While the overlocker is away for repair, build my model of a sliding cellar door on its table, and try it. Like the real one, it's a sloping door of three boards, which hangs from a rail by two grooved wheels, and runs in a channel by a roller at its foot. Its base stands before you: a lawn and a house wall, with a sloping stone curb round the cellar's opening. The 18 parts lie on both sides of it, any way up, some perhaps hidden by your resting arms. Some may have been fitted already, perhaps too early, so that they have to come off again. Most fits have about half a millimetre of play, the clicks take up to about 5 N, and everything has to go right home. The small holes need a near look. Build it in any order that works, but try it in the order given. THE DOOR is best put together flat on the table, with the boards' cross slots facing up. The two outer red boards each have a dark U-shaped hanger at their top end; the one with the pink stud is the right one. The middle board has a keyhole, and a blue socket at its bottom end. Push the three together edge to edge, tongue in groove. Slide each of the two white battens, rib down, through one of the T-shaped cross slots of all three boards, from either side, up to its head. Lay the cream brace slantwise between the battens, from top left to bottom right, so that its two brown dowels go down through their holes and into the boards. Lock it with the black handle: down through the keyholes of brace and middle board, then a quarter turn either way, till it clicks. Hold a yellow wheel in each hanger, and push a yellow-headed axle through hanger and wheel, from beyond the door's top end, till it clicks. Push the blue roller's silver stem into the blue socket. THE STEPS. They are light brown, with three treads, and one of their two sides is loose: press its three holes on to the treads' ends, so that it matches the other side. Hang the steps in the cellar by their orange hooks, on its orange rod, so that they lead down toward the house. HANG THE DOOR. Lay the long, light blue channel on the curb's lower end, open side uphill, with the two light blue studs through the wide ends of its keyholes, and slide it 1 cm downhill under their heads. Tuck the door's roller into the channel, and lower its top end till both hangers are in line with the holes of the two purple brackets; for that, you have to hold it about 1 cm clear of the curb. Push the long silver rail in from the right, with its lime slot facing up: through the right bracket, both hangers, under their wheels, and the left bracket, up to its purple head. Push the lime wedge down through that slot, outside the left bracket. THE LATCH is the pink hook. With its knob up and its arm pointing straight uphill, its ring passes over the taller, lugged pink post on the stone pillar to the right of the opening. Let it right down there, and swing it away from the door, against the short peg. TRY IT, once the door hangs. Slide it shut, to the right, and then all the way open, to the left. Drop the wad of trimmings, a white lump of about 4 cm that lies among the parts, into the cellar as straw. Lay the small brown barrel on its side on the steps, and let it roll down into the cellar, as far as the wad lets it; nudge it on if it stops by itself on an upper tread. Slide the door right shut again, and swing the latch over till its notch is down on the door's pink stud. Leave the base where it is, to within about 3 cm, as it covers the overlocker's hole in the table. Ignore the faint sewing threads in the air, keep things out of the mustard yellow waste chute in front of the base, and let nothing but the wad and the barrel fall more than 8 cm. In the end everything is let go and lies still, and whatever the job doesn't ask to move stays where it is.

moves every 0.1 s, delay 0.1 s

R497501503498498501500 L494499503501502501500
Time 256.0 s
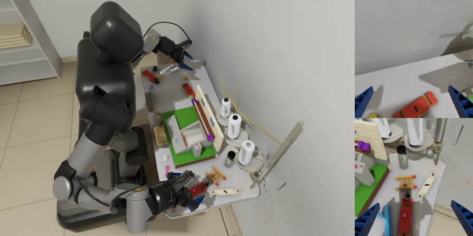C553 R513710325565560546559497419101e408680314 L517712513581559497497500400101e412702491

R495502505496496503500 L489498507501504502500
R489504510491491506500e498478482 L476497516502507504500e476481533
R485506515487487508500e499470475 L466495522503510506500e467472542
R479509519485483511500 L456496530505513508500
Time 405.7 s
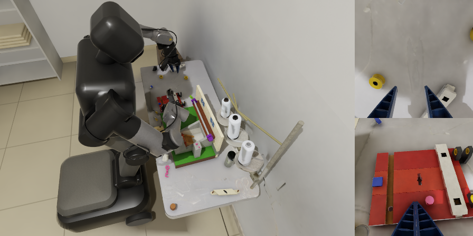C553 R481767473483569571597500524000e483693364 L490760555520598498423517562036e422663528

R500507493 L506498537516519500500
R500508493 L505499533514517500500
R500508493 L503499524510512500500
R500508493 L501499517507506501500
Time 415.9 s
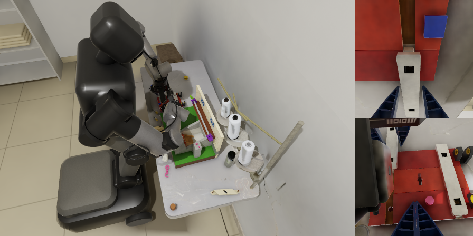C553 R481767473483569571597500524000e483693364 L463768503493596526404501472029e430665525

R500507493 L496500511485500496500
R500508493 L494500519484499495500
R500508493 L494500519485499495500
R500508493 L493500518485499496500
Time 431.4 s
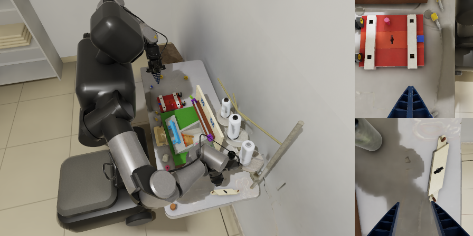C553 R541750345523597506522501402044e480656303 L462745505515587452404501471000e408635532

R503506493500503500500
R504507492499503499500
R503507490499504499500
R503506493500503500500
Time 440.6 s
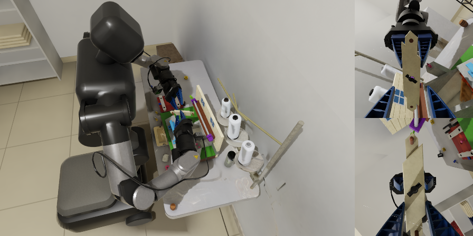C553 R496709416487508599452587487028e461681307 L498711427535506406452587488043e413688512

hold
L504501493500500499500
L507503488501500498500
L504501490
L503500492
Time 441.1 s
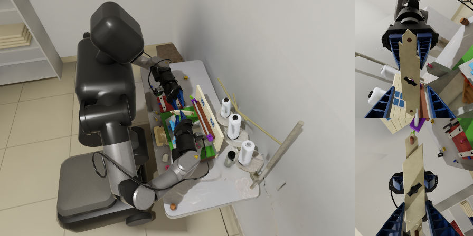C553 R496709417487508599452587487028e461681307 L500712424535507407453588489043e414689511

L503500491
L503500491
L502500493
L502500494
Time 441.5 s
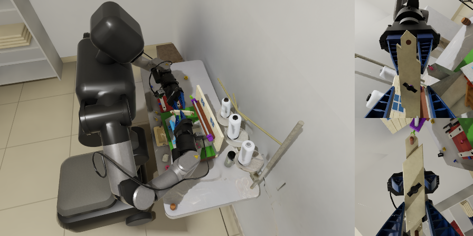C553 R496709417487508599452587487028e461681307 L501712420535507407453588489043e416690510

L502500495
L501500495
L501500495e500505495
L501500495
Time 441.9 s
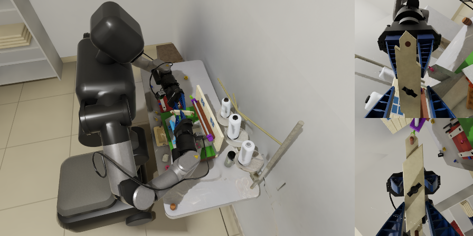C553 R496709417487508599452587487028e461681307 L502713418535507407453587489043e417691509

L501499498499500499460
L500499500499500499460
L500500501500500500472
L500500501500500500473
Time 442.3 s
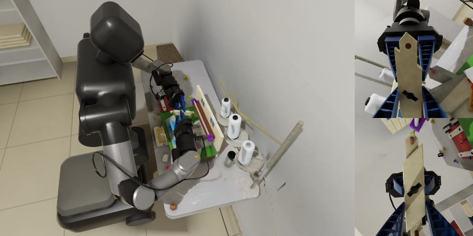C553 R496709416487508599452587487028e461681307 L502712417535506406454588488028e417692507

L499500501500500500473
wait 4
R500500500500500500514
R500500500500501500512
R500500500500500500509
R498501500
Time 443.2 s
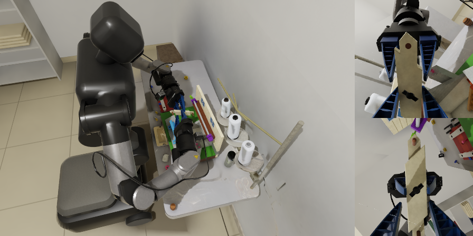C553 R497709417487507599452587487039e461681307 L502712418535506406453588488028e417692508

hold
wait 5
R501500496 L499503506504500502490
R501500491 L497507511507500503490
R503499480 L493516523514499506490
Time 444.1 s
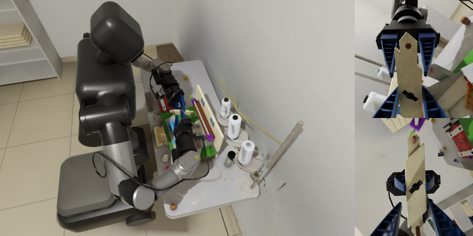C553 R496709415487507599452587487039e460680306 L501714420535512407451587493028e417687512

R505499472 L489523534520499509490
R508502463497503500500 L486527542526500510490
R509505457495504500500 L485529546528499512490
R511509452491505499500 L485529547528499512490e510451523
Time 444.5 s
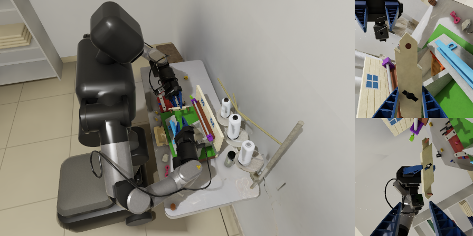C553 R499709401489510599452586486039e457675301 L496725437532548418437575520028e419670524

R513512450489506499500 L485529547528499511490e510462513
R512512454489506499500 L485528547528499511490
R510512460490506499500 L485528548528499511490
R507508472493504500500e492489494 L486528548528499510490
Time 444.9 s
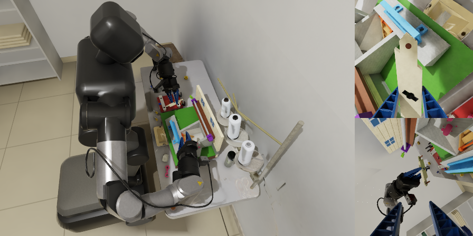C553 R504714383497525597452585477039e454666296 L489738458521582447424548544028e424657529

R505505481495503500500 L486528547528498511490
R503501492 L487528544527498510490
R501501497 L488528542526498509490
L489528533520498508490e514521490
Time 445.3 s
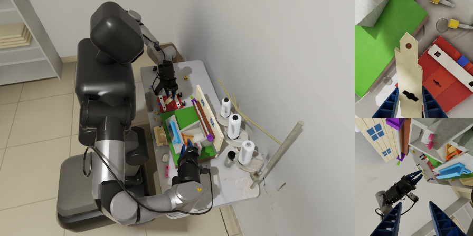C553 R505716378500529596451583474039e452663294 L483750479508599486417514554028e431658528

L493528522514499506490e511521490
L495523511507499503490
L497516503
L499508500
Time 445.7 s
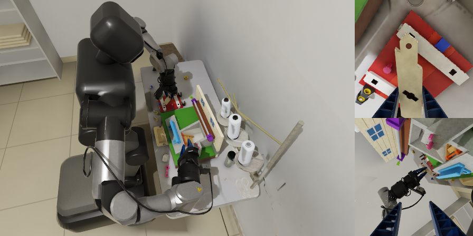C553 R505716378500529596451584474039e452663294 L481759485503600499416503554028e435664525

L498503500
hold
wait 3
L499502499500499501490
L499503498
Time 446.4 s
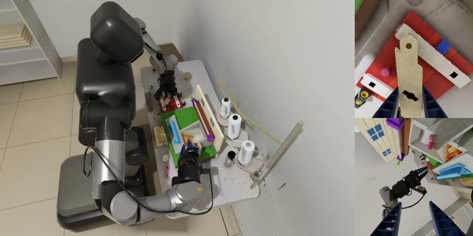C553 R505716378500529596451584474039e452663294 L481760485503600499416503554028e435665524

L499504498
L500505500
L500506500
L500506499
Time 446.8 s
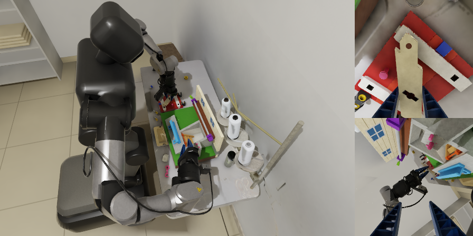C553 R505716378500529596451584474039e452663294 L481762484502600499415503553028e435665524

L500506499e503499499
L500504500e504497500
L500504501
L501505501
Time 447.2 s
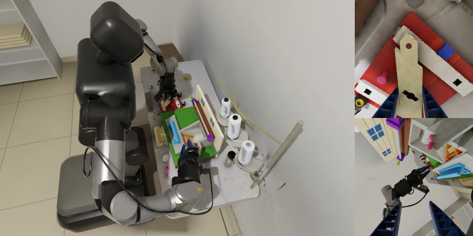C553 R505716378500529596451584474039e452663294 L481764484502600499415503553028e436666523

L501506500
L500504499
L500504500
L500506500
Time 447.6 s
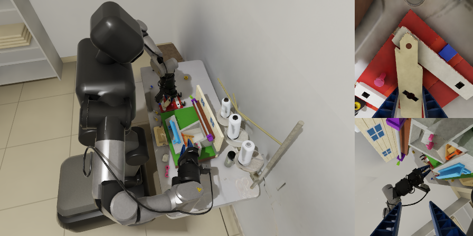C553 R505716378500529596451584474039e452663294 L481765484502600499415503553028e436666523

L500507500
L500504500
L500500500
hold
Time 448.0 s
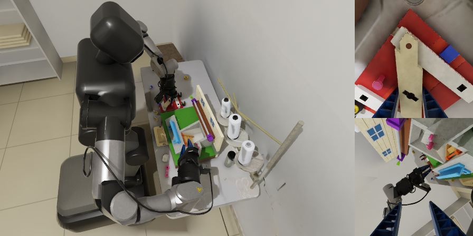C553 R505716378500529596451584474039e452663294 L481766484502600499415503553028e436667523

hold
hold
L500500500500500500514
L500500500500500500508
L500500500500500500505
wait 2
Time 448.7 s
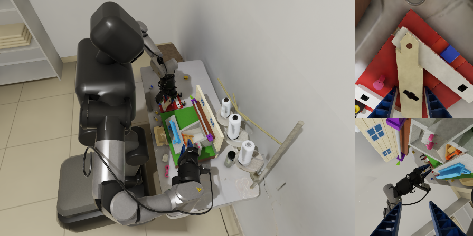C553 R505716378500529596451584474039e452663294 L481766484502600498415503553036e436666523

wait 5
L500495500
L500490500
L500479501500499499500
L501470502500498499500
L499472509501492496500
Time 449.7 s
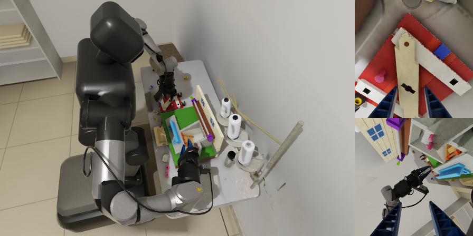C553 R505716378500529596451584474039e452663294 L479759485502600499415502552036e434663525

L497478514502487493500
L490490521503481492491
L488498525503476489491
L485502527502474488495
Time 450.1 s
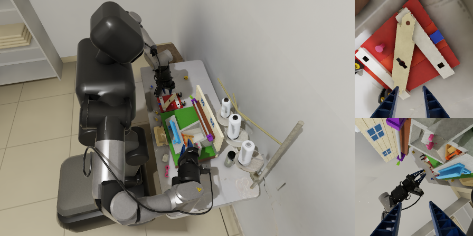C553 R505716378500529596451584474039e452663294 L477754493515599505404513526028e425656529

L484503527500474488500
L484503528499475487500
L484504528499475487500
L483504527497475487500
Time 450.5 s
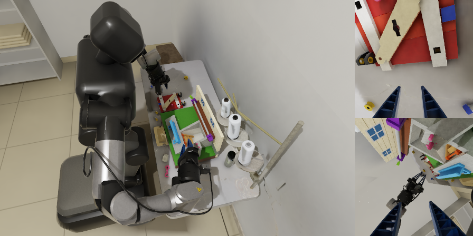C553 R505716378500529596451584474039e452663294 L471755505530594514406532487027e412652531

L483503527496475486500
L482503529496476485500
L483504529495477485500
L482505530494477485500
